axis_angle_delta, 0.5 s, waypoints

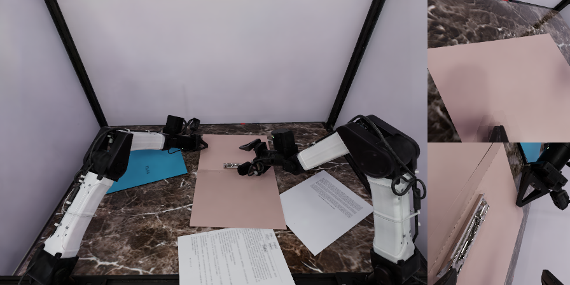R 445 -109 57, 56 69 -46, 35 30 89, 79. L 566 56 15, 41 -75 -52, -50 -66 56, 0. Camera -185 2 657, 77 1 -64, 0 -100 -2

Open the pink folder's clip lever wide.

right position: -0.7 -2.7 2.8; rotation: 0.23 -0.28 0.93 0.7; gripper: 8.0
left position: -1.2 0.7 -2.6; rotation: 0.54 0.84 0.07 5.4
